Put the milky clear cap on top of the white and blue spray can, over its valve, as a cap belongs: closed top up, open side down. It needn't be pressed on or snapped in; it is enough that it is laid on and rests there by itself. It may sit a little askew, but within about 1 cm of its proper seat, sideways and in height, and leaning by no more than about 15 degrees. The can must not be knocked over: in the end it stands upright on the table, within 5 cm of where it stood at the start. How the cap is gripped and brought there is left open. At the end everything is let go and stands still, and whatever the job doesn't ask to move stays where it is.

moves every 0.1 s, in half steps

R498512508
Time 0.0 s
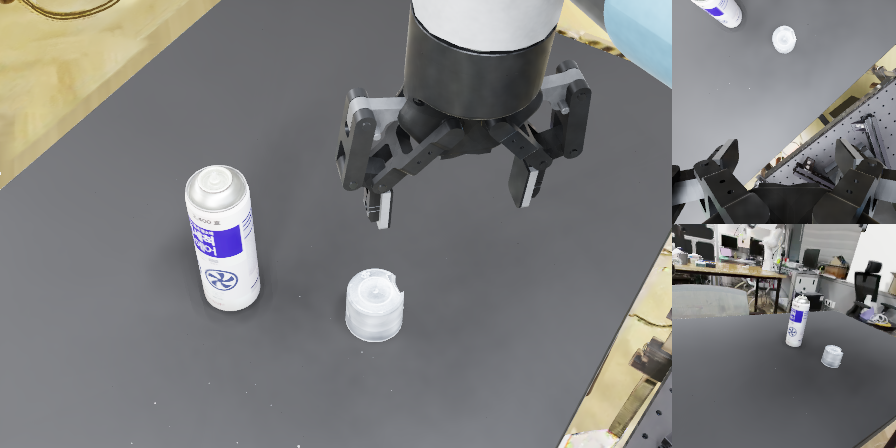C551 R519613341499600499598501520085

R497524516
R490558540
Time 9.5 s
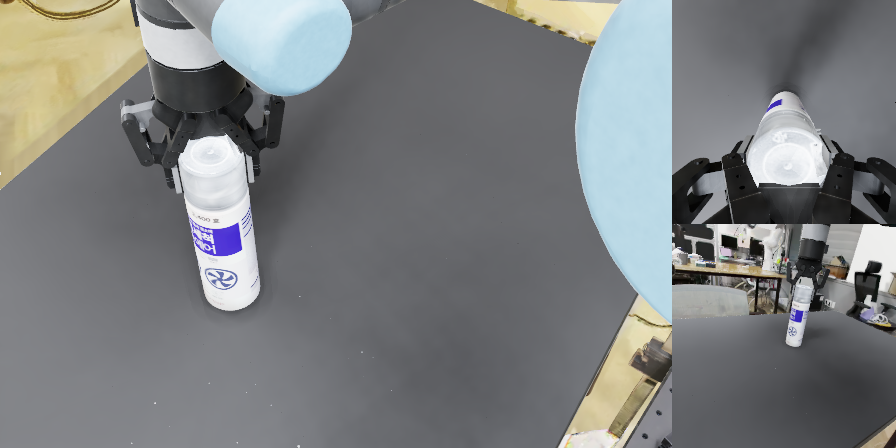C551 R473655385500600500598500520055

R501506498
hold
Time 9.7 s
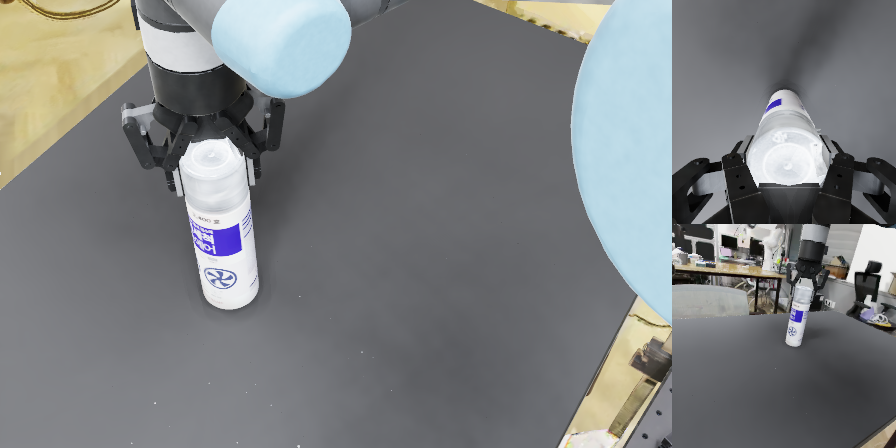C551 R473656385500600500598500520055

hold
hold
hold
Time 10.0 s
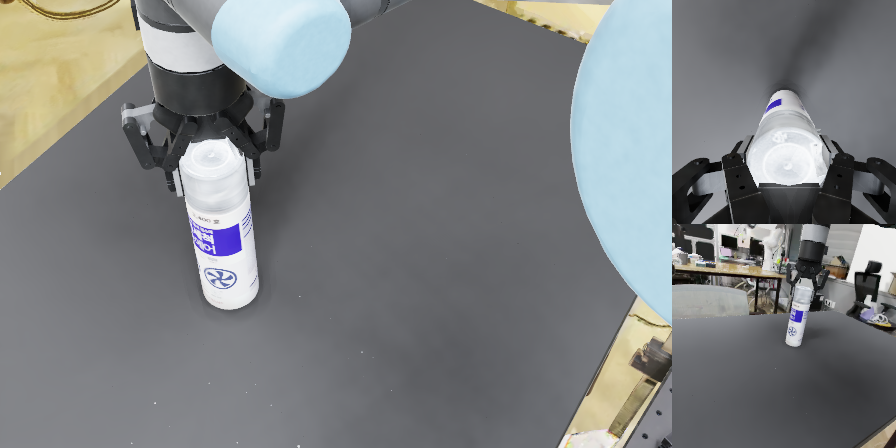C551 R473656385500600500598500520055

R500498500500500500530
R500498500500500500530
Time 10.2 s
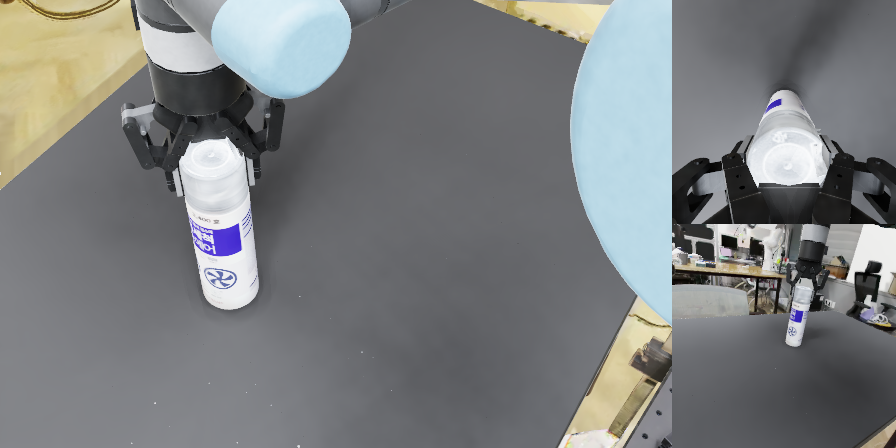C551 R473656385500600500598500520055

R500498500500500500530
R500498500500500500530
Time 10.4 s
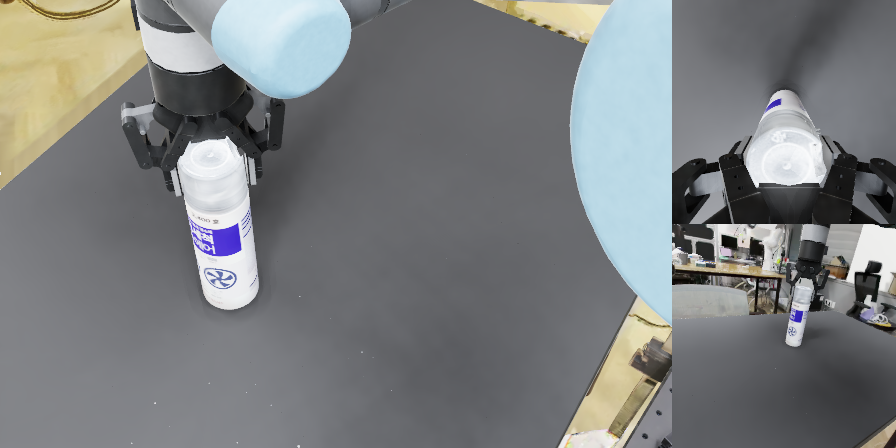C551 R473656385500600500598500520066

R500486500500500500527
R500474500500500500512
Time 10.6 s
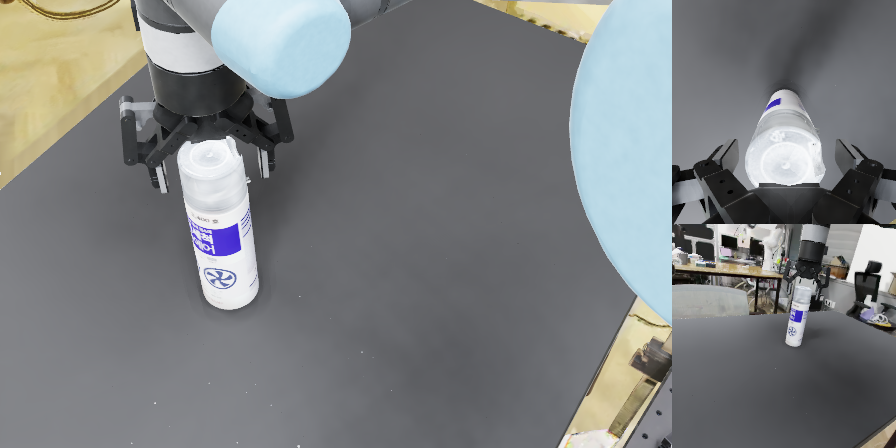C551 R473656385500600499598500520085

R500444500
R500416500
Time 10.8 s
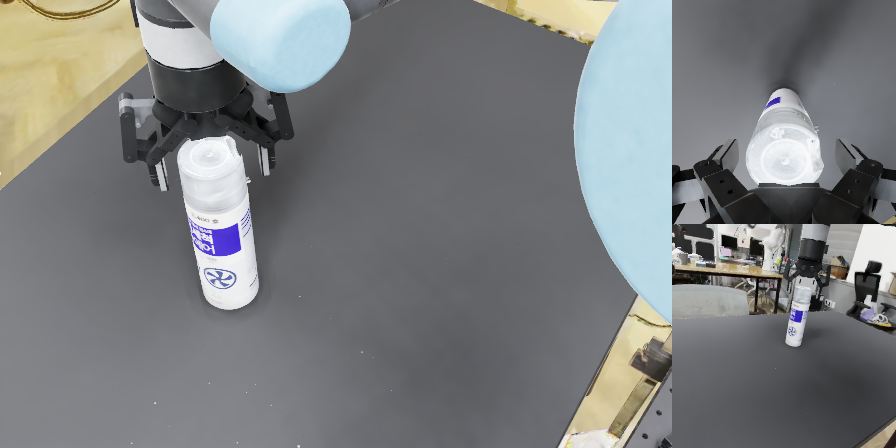C551 R473654385500600499598500520085

R499398502
R499388502
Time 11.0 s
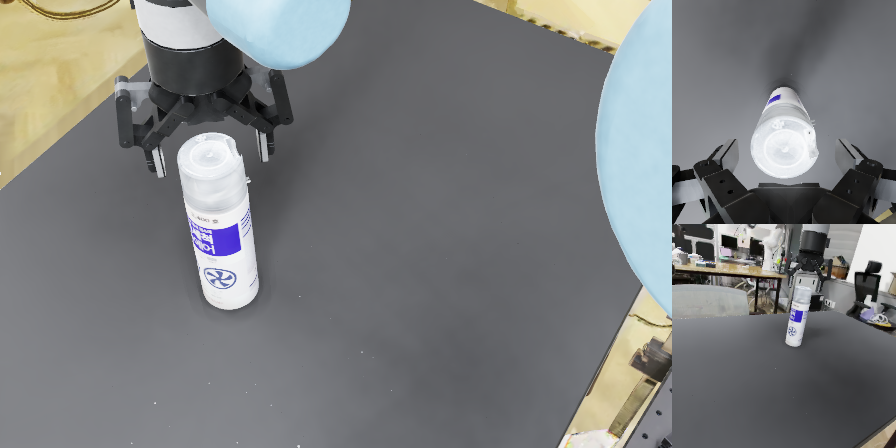C551 R473649385500600499598500520085

R499402502
R499418502
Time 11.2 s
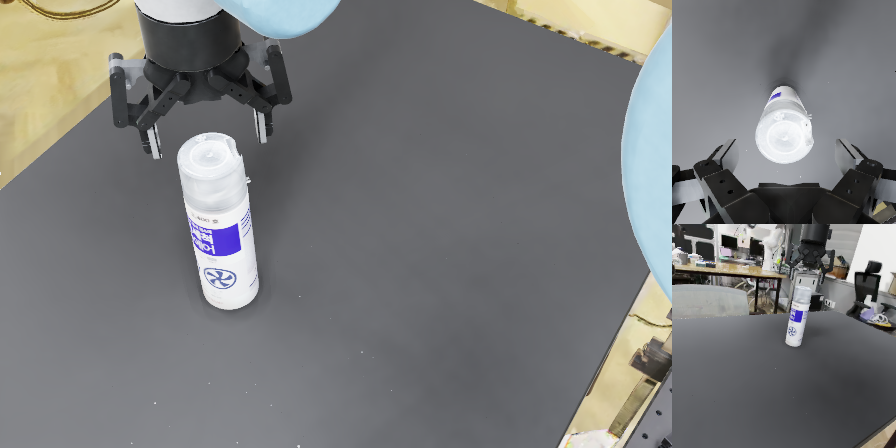C551 R473643385501600499598500520085

R499442502
R499460502
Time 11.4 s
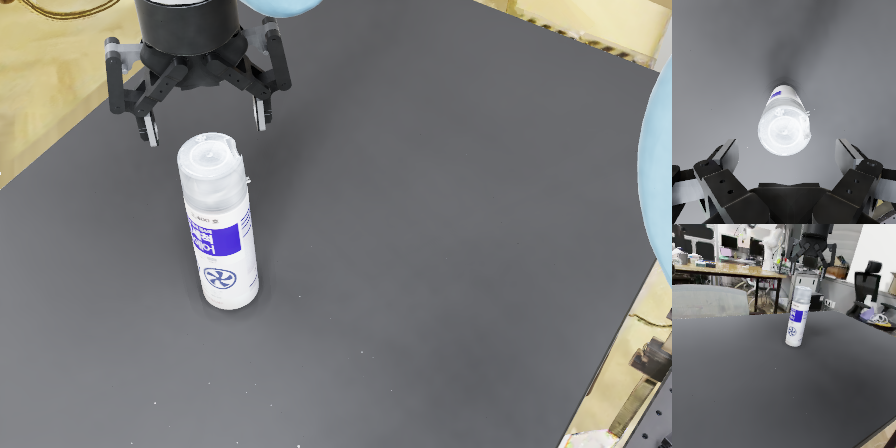C551 R473640385501600499598500520085

R499474502
R499480502
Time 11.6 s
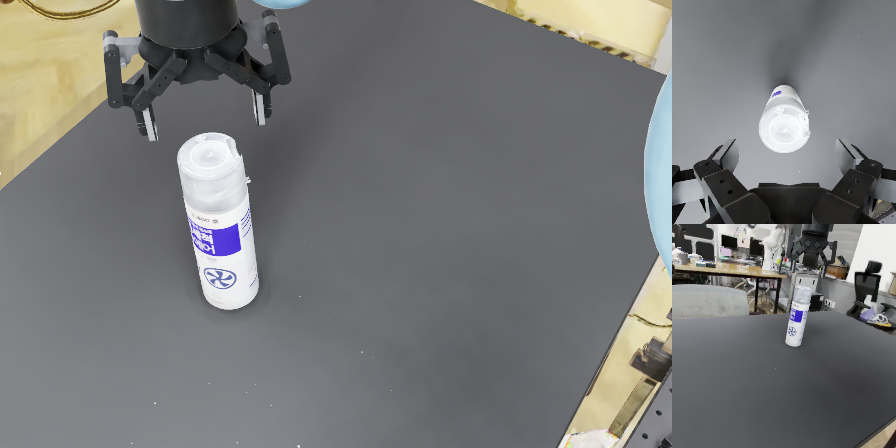C551 R473638385500600499598500520085

R499486502
R499492502
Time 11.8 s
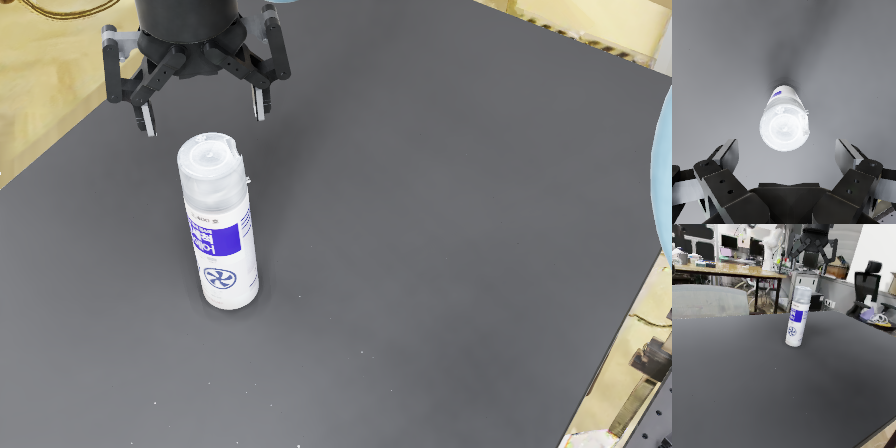C551 R473637385500600499598500520085

hold
hold
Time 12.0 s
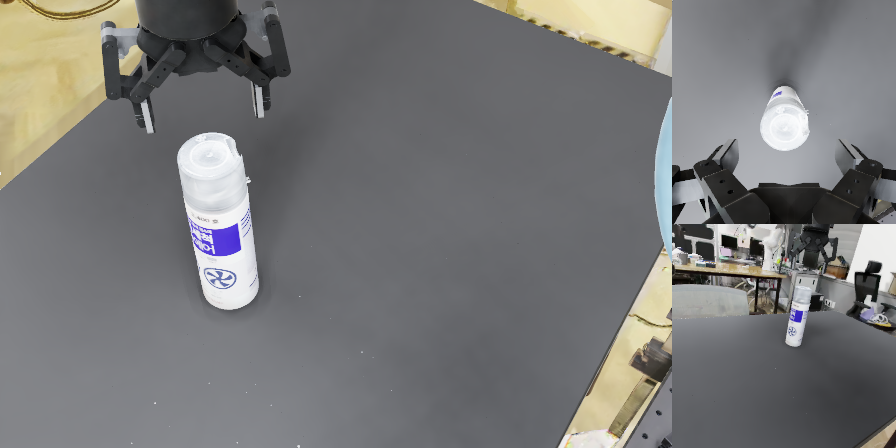C551 R473636385500600500598500520085

hold
hold
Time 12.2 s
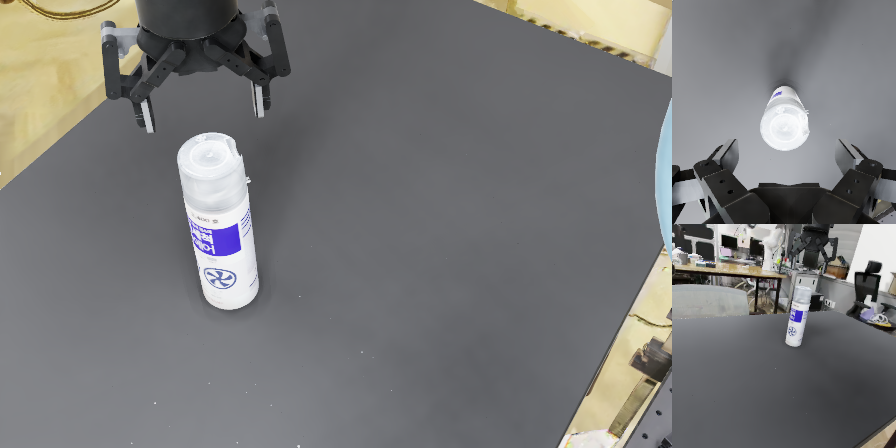C551 R473636385500600500598500520085

hold
R500504500
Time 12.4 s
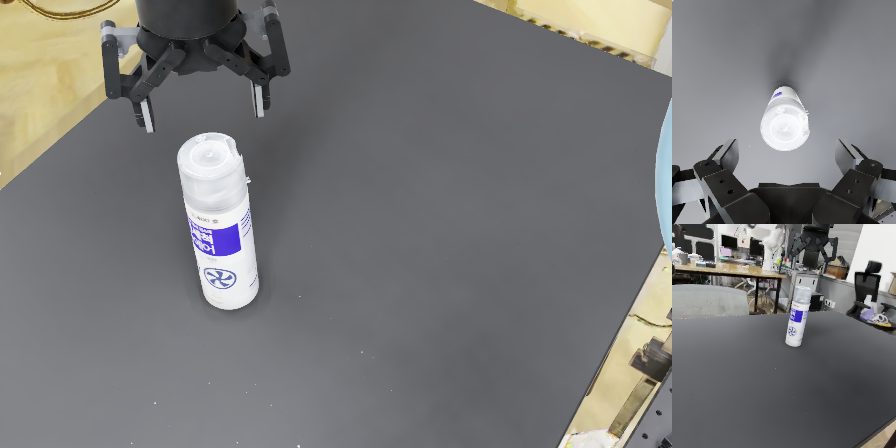C551 R473636385500600500598500520085

R501504498
R501504498
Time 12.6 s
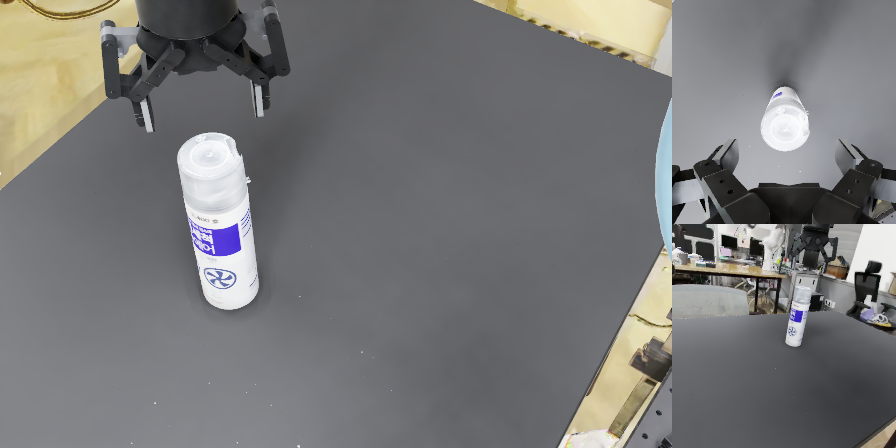C551 R473636385500600500598500520085

R501504498
hold
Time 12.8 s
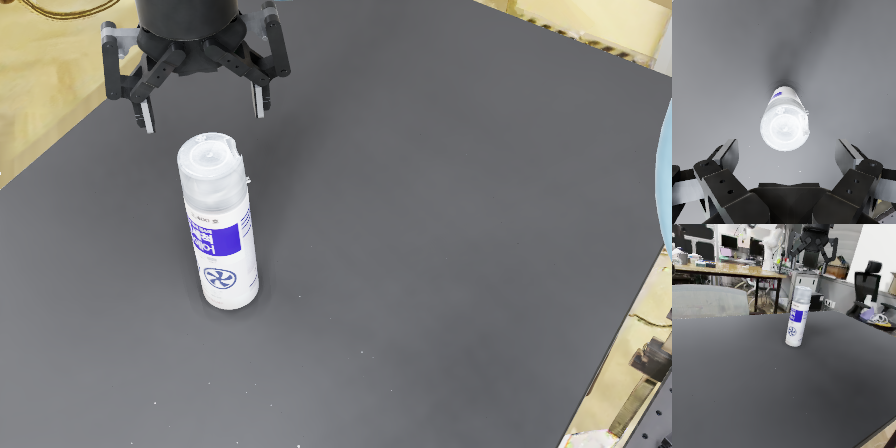C551 R473636385500600500598500520085

hold
hold
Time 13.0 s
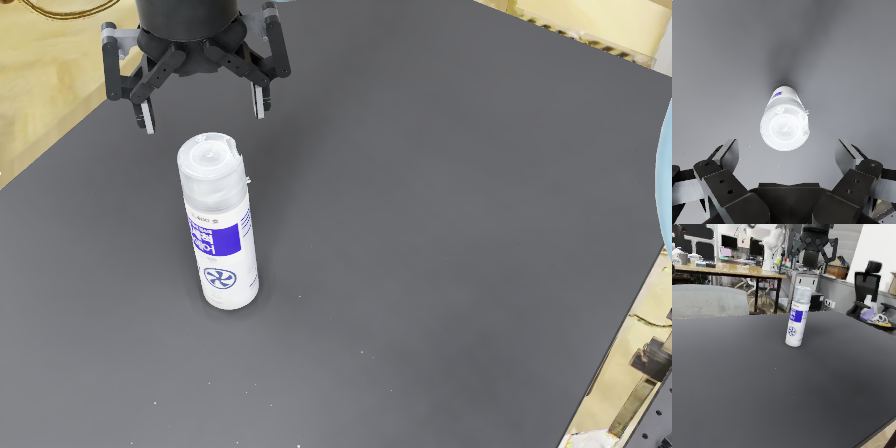C551 R473637385500600500598500520085

hold
hold
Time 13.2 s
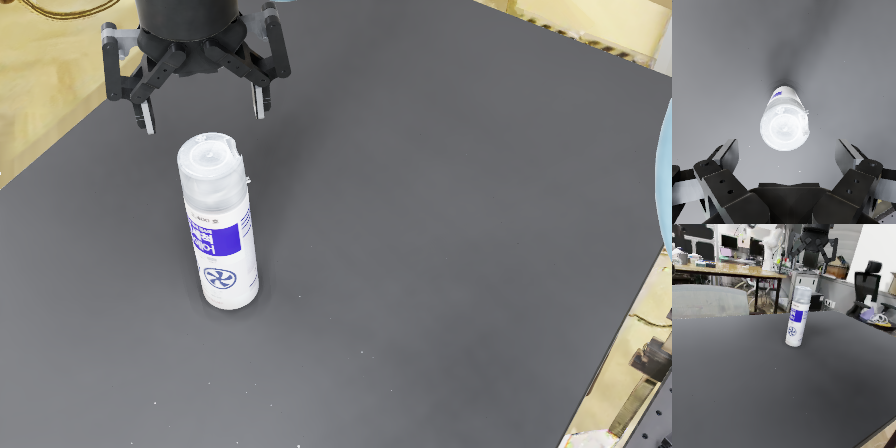C551 R473637385500600500598500520085

done
